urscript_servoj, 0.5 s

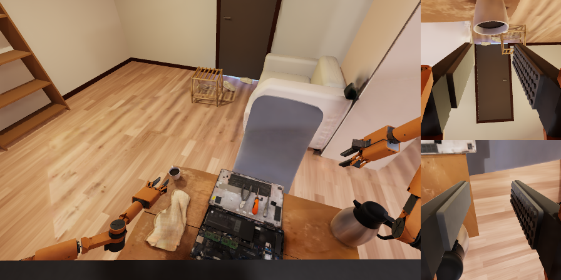R joints 138 -61 -74 -93 26 129 -78, 497 -510 385, 35 7 -93, 86 -42 29, 36. L joints -92 -64 152 -87 60 38 88, 565 242 134, 85 -23 -47, 29 96 6, 37. Torso joints 120. Base. Camera 55 1 928, 71 0 -70, 0 -100 0
servoj([2.4157, -1.0681, -1.2846, -1.6252, 0.4475, 2.2451, -1.3662]) # right
rq_move(127) # right
servoj([-1.6113, -1.1134, 2.6556, -1.5165, 1.0485, 0.6681, 1.5413]) # left
rq_move(125) # left
set_torso([0.120])
set_base([0.000, 0.000, 0.0000])

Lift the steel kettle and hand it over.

servoj([2.3087, -1.0912, -0.8160, -1.5670, 0.0775, 2.2559, -1.7889]) # right
rq_move(123) # right
rq_move(120) # left
set_base([0.000, 0.000, -0.0003])
